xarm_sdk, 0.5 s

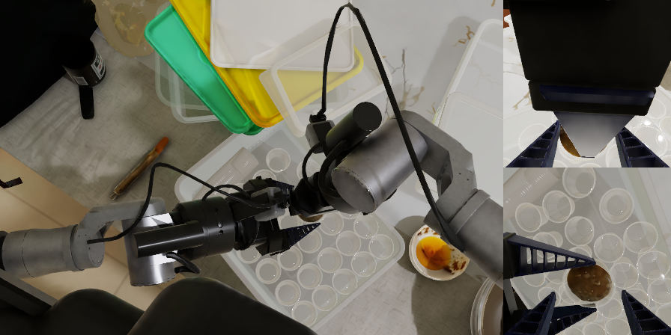R 334 -42 136, -7 21 -97, 63 -75 -21, 65. L 330 -38 118, 60 -72 -35, -76 -65 0, 54. Camera 147 -19 1065, 21 10 -97, 44 -90 0
right.set_servo_cartesian([334.0, -41.8, 136.3, -167.9, -4.7, 38.8])
right.set_gripper_position(536)
left.set_servo_cartesian([330.5, -37.6, 117.6, 179.5, -69.6, -49.3])
left.set_gripper_position(444)

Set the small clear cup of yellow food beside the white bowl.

right.set_servo_cartesian([333.6, -37.0, 117.6, -167.8, -4.7, 38.7])
right.set_gripper_position(546)
left.set_servo_cartesian([330.4, -37.6, 117.5, 179.5, -69.7, -49.4])
left.set_gripper_position(413)
